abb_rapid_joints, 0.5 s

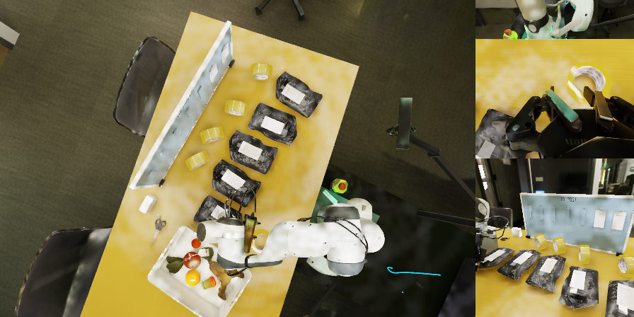R joints 15 13 13 -113 3 86 17, 344 209 89, -63 -19 -76, -22 97 -7, 62. Camera 529 31 1432, 3 -6 -100, -89 -46 0
MoveAbsJ [14.8,13.0,13.1,-113.5,2.8,86.2,16.7], vmax, fine, tool0;
g_MoveTo 62.0;

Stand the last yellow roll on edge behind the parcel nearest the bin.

MoveAbsJ [14.4,16.3,13.8,-110.2,5.8,82.4,13.8], vmax, fine, tool0;
g_MoveTo 61.6;
